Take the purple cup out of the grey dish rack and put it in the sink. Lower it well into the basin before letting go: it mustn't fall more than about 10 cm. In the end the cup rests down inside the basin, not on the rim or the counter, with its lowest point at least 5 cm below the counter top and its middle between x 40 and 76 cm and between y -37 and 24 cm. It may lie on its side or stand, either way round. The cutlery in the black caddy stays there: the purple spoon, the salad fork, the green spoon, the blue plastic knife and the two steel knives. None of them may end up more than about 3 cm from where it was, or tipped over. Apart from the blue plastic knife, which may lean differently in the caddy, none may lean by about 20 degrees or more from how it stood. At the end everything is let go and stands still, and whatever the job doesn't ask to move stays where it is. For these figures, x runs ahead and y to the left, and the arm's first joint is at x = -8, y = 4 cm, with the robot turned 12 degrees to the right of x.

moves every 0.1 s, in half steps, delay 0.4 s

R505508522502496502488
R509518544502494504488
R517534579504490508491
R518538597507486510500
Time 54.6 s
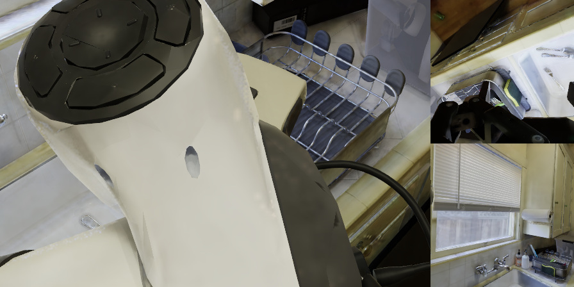C548 R504615318519592534405526482088e515571179

R523542611509484512500
R525542613509484512500
R521544615509482512500
R521544615509482512500
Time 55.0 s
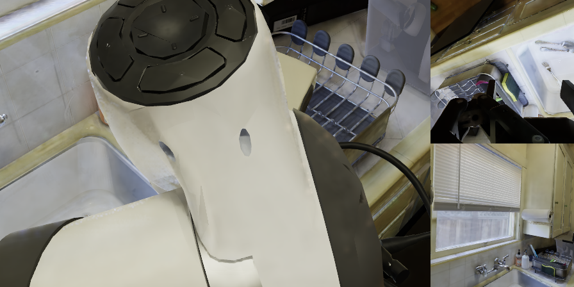C548 R506619329513592537405523477076e515568186

R521544617509484512500
R523542617509484512500
R523542617509482512500
R523542617509482514500
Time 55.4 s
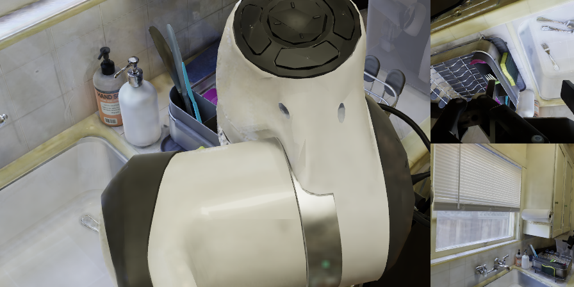C548 R511629353501590544407517467077e517561205

R523540611509484514500
R512522573506490508500
R512520563504490506500
R509514546504490506500
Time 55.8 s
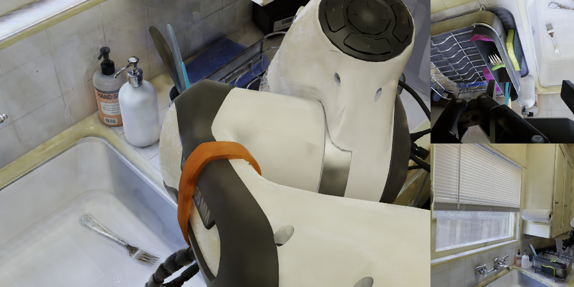C548 R516639376488587549411512457077e515558229

R519526581506488508500
R514538603507486510500
R523546621509482512500
R525542617509482512500
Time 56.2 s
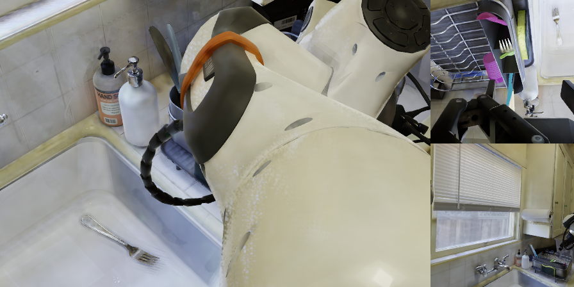C548 R519645391479584551414509450077e504561249

R516524599509486512500
R515524587507488510500
R512526571506490508500
R510520564506490508500
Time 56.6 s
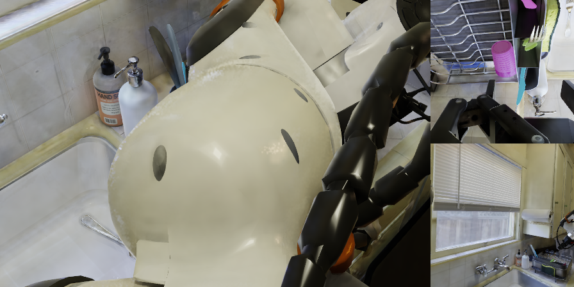C548 R523654412469580552419506442077e494573273

R509510546504492506500
R506508536502494504500
R503504520
R498500508
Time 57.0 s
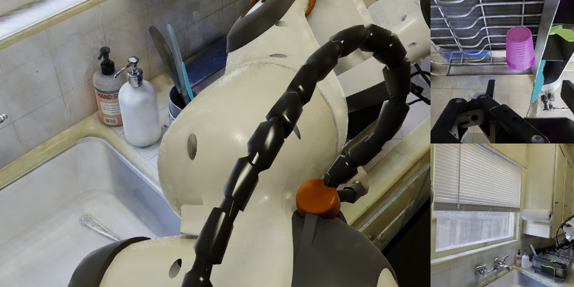C548 R526660428460575552424504435077e499588289

R498496500
hold
hold
hold
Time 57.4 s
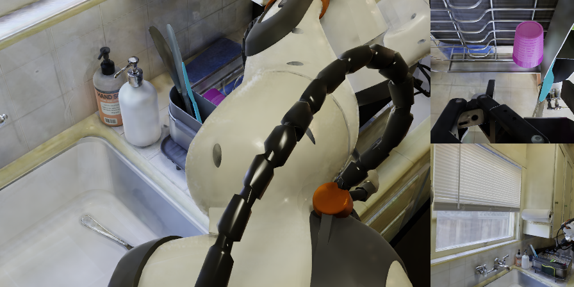C548 R527662434456573552426503433077e503595294

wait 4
R497516510502500504500
R491530523504498508500
R486554541511496513500
R483564551513494517500
R479568553513494521500
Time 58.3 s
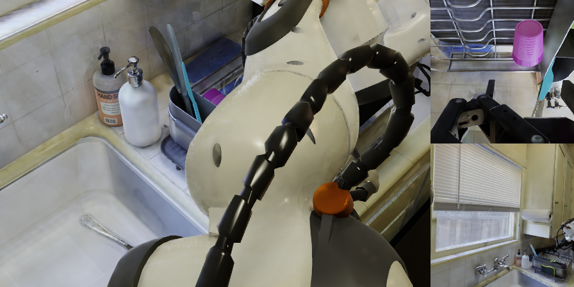C548 R527662434456573552426503433077e504596294

R477564553513494523500
R475556550511496515500
R475552544506498508500
R470536534
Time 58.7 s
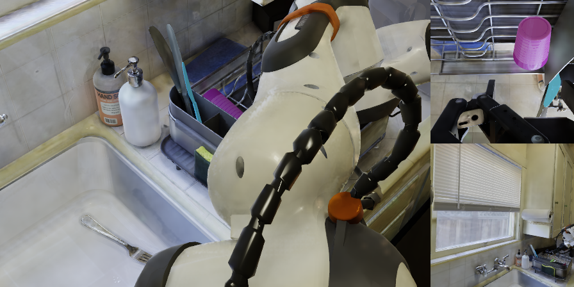C548 R523673441447564555428499431077e508606299

R472528528
R481520517
R485514513
R494506506
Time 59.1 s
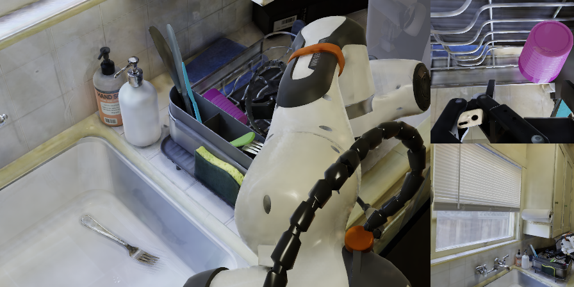C548 R518685450439555557430496429077e514623304

R500502504
hold
hold
hold
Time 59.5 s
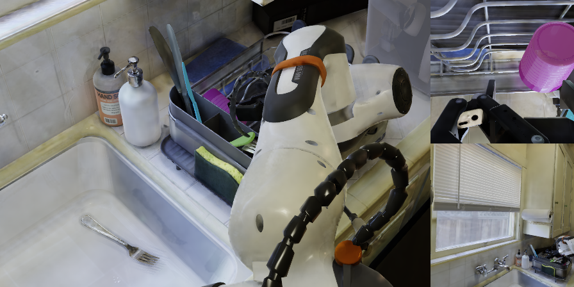C548 R513689453439555557430496429077e514630305

hold
hold
hold
hold
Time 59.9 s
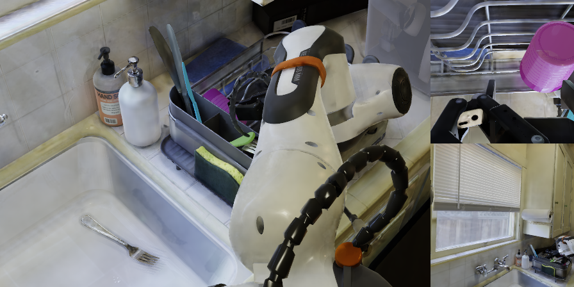C548 R514689453439555557430497429077e515630305

hold
R496510496498498496500
R494518494494498492500
R494518496494498494500
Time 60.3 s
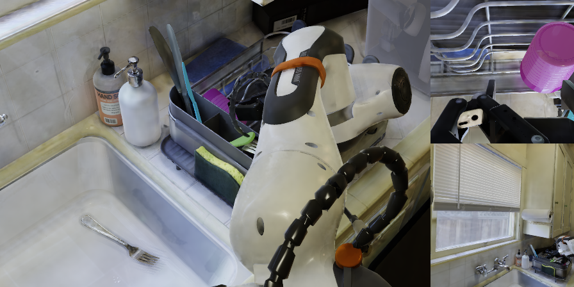C548 R514689453439555557430497429077e515631305

R498514500
R504510500
R504512498
R508510504502506498500
R513510509502510496500
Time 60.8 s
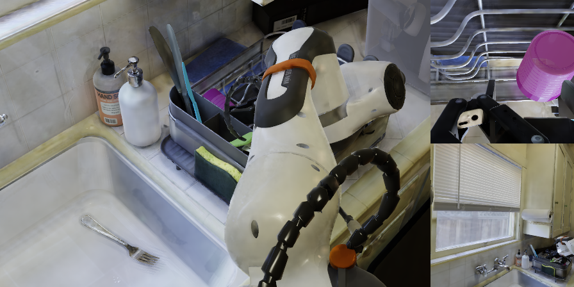C548 R512692453440559555430497428077e514632305

R525510517504516494500
R533510522504522494500
R541512524504526494500
R537516524502526492500
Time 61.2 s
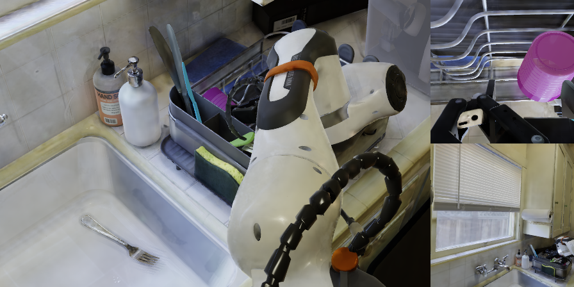C548 R514692454442558557429497430077e514633305

R533516522502524492500
R529512520502522492500
R514494503500508496500
R503474488500498498500
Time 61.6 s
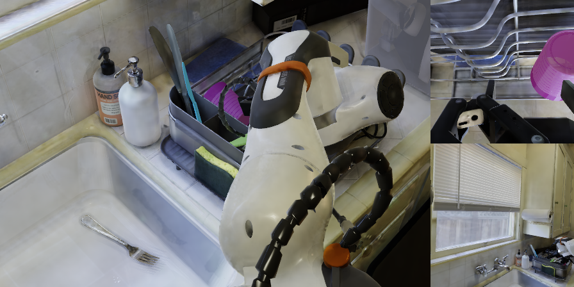C548 R521691459454558567418502442077e513632305

R492470460496480502500
R480484441494470504500
R472508440494468506500
R473516450496470504500
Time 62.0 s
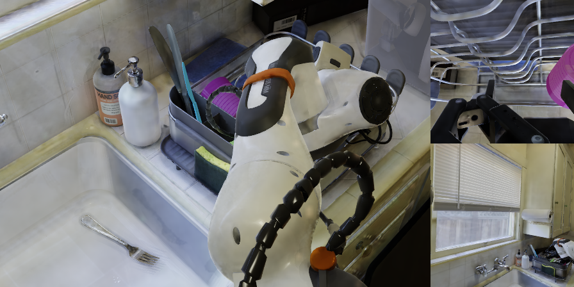C548 R526692462464559572413506452077e511633306

R476520465496478502500
R487512481496488502500
R496504492
hold
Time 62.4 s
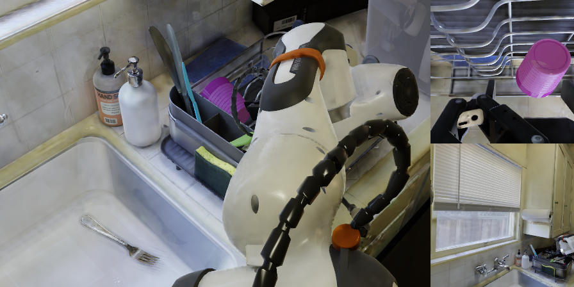C548 R522690451449560562424502435077e512622304

hold
hold
R489508511502500500500
R475516523504500500500
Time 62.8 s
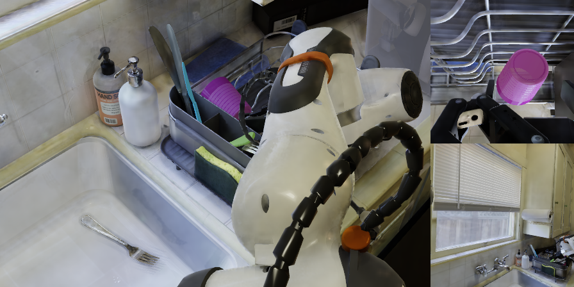C548 R519692448443560556430499429077e513622304

R470522530
R474522530504502500500
R483516523
R489518519504504500500
R495518512
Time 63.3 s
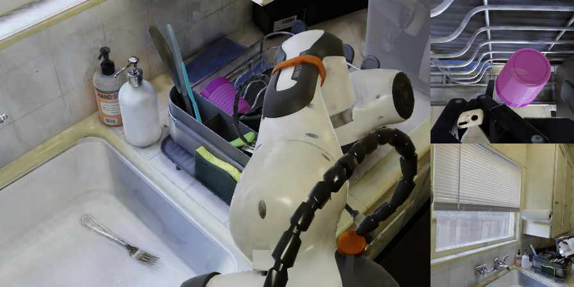C548 R516694450443559557430500429077e513626305

R494514508
R496506504500500502460
R500502502500500502460
R500498500500500500460
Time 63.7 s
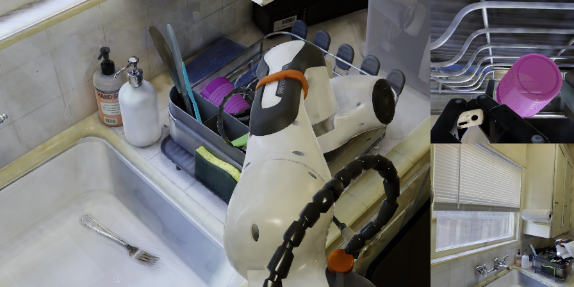C548 R512698454444559559429502430077e513635305

R498498500500500500460
R498500500500500500460
R500500500500500500460
R500500500500500500460
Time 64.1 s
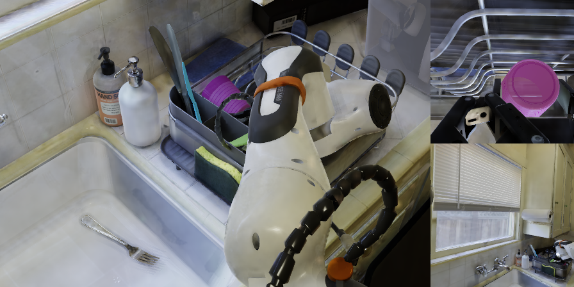C548 R512700455444558559428502430062e514638305

hold
hold
hold
hold
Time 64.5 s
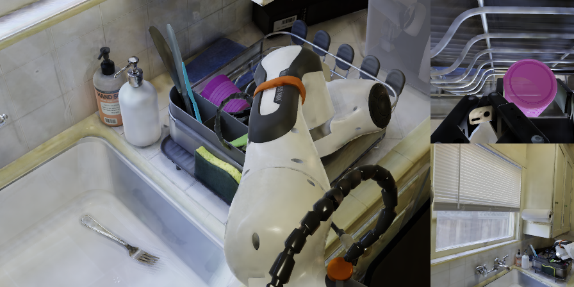C548 R512700455444558559428502430059e514636305

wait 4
R508480492
R517458483498500498490
R528422468
R533408456496500496490
R537402446487504491490
R535400442481508487490
R518398435475512483490
R510402427475514481490
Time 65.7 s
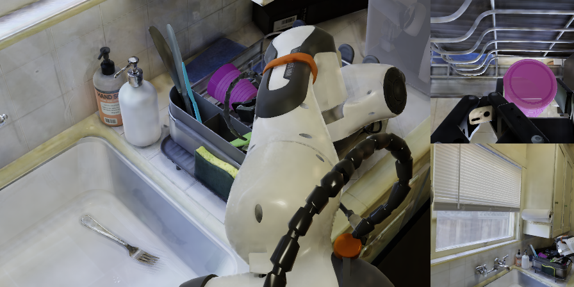C548 R516688452445559559428502431059e512623304

R471430416475522483490
R437452410479530487490
R406490409483530487490
R401502414487528489490
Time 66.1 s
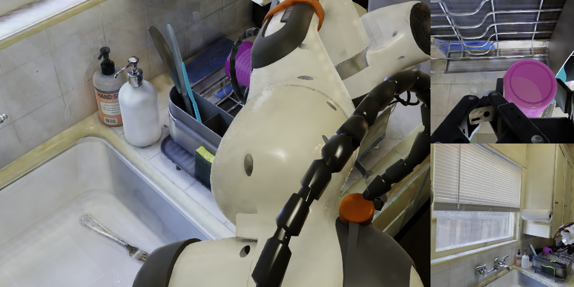C548 R523666440455571554423500436059e506599295

R405514417488526493490
R407516417490526493490
R405518417492524494490
R405524417492522494490
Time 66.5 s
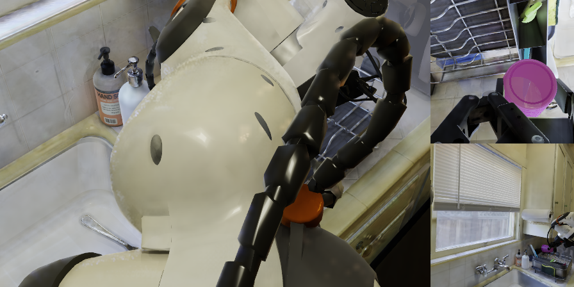C548 R509656422472582550412499452059e493579279

R411528421492520496490
R413526425494518496490
R422524434494516496490
R432522440494514496490
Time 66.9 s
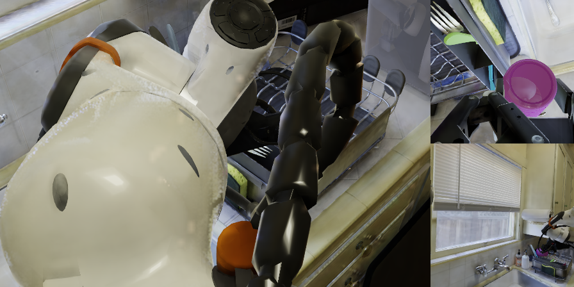C548 R488660406484586548405499469059e486569264

R449516455496512496490
R456512463498510498490
R470510474498506498490
R477506481500504498490
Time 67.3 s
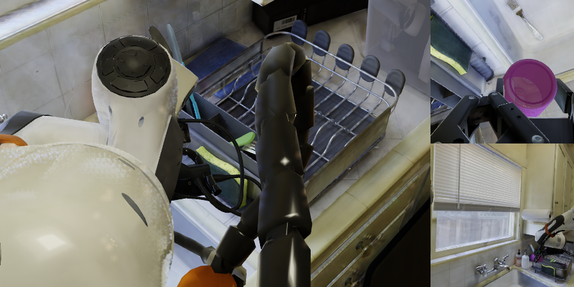C548 R470666391491589545402500482059e484565255

R489500491
R496498496
hold
hold
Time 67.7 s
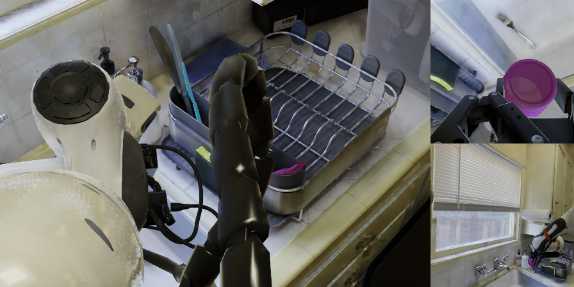C548 R461669384495590543401500488059e483564252

hold
hold
R486518499
R476538499
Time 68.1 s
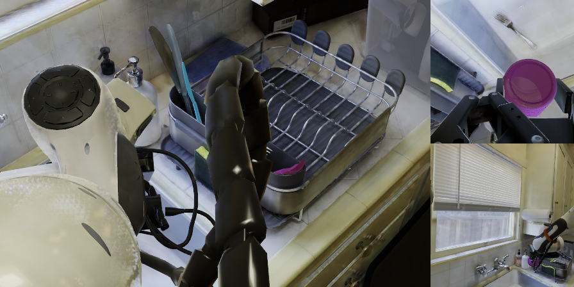C548 R460669383496590544401501489059e482564251

R460568500
R452584503
R442596503502500502490
R440600508
R447606511
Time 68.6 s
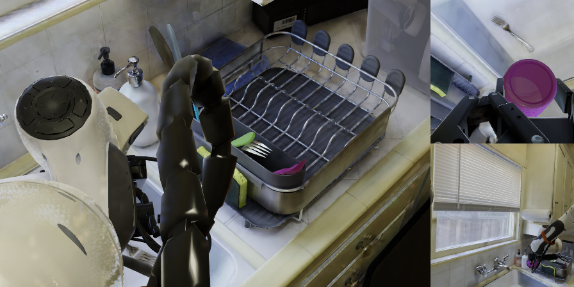C548 R457674382496590543401501489059e479565253

R451608515502500502490
R461610520
R467612524
R478608531
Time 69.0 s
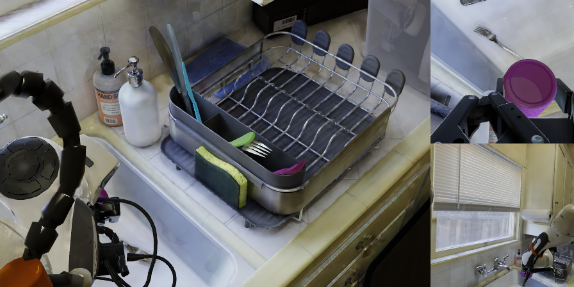C548 R445694382496590544401501489059e467575261

R484604535
R492594535
R492584531
R494572526
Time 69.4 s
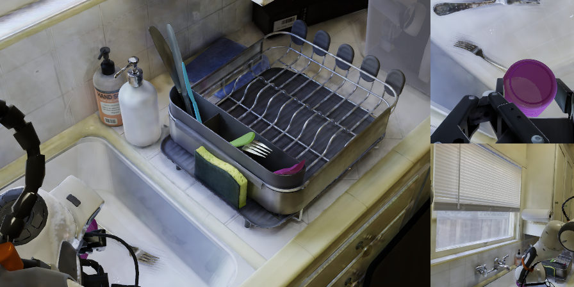C548 R438718385495589545401500489059e459589273

R495564524
R497554520
R497546518
R497534512
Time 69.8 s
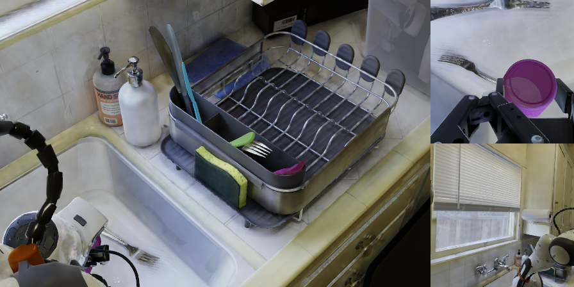C548 R436737391495589545401500489059e457605284

R497526510
R498514506
R500506502
hold
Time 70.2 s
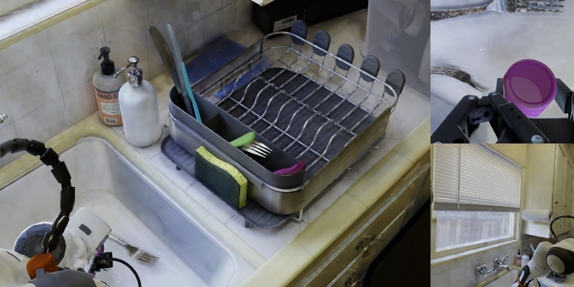C548 R436747395495589545401500489059e457615288

hold
R500500498500500500529
R500500498500500500529
R500500498500500500529
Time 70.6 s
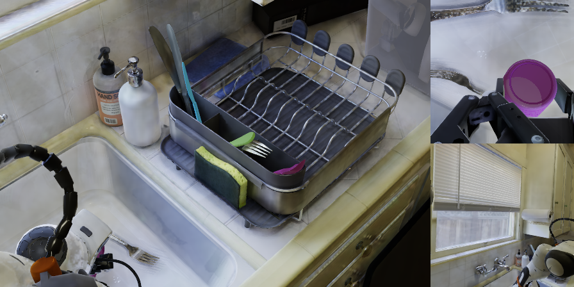C548 R435750396495589545401500489059e457617289

R502500498500500500522
R504478492500500500513
R503456484
R504424470
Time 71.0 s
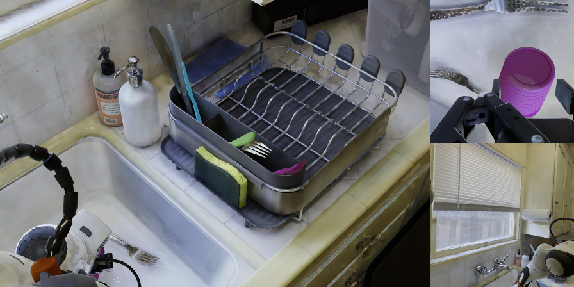C548 R435749396495589545401500489071e457617289

R508408461
R513394455
R513390455
R512400459
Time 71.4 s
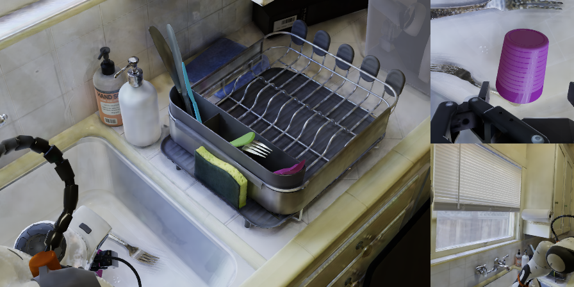C548 R436743394494589545401500489089e458611287

R510414463
R508442473
R507460482
R506484492
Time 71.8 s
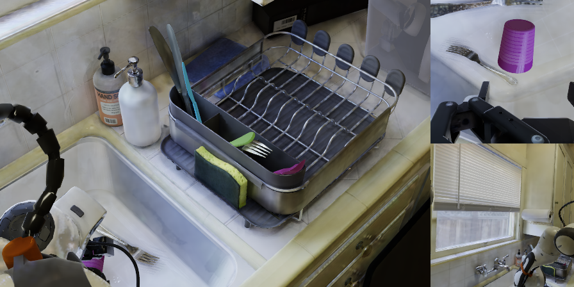C548 R437721386494589545401499488089e460592277

R502496498
hold
hold
hold
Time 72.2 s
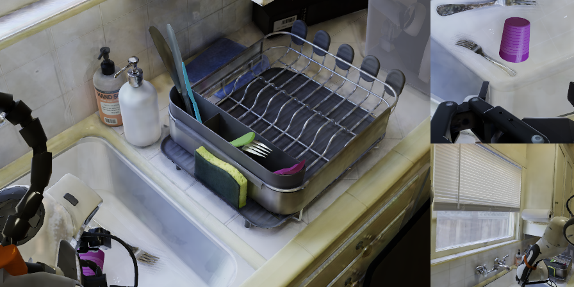C548 R438709381494589545401500488089e462582268

hold
hold
hold
hold
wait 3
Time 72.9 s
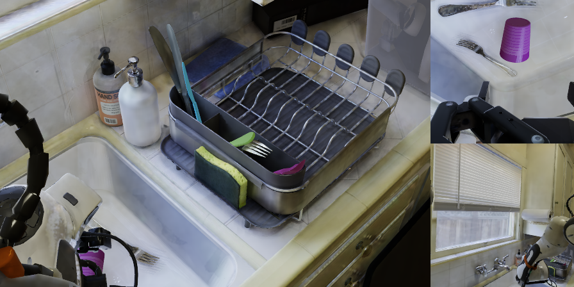C548 R439709381495589545401500488089e462582268

hold
hold
hold
hold
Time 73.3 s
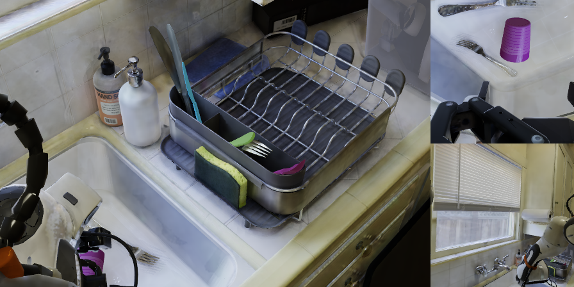C548 R439709381495589545401500488089e461582268

done
